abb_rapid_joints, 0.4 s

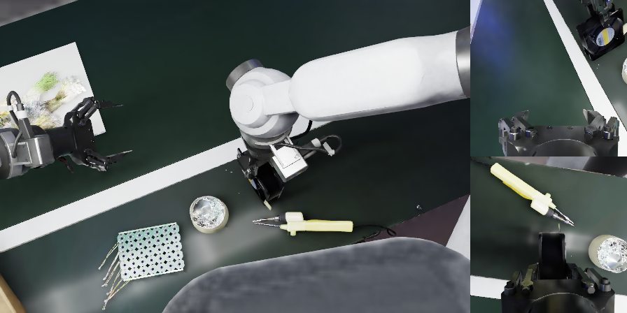R joints 62 64 -106 117 -7 33 -46, 326 -89 99, -6 -3 -100, -38 92 0, 40. L joints 98 29 -41 -116 -48 -10 20, 436 161 159, 33 -64 -70, -91 -1 -42, 87. Camera 110 1 954, 28 -5 -96, -16 -99 0
T_ROB_R: MoveAbsJ [61.9,64.1,-105.5,117.0,-7.1,32.7,-46.1], vmax, fine, tool0;
T_ROB_R: g_MoveTo 40.1;
T_ROB_L: MoveAbsJ [97.8,29.3,-41.1,-116.1,-48.2,-10.0,20.4], vmax, fine, tool0;
T_ROB_L: g_MoveTo 86.7;

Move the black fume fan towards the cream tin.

T_ROB_R: MoveAbsJ [62.0,64.0,-105.4,117.1,-7.4,32.7,-46.1], vmax, fine, tool0;
T_ROB_R: g_MoveTo 70.1;
T_ROB_L: g_MoveTo 87.4;
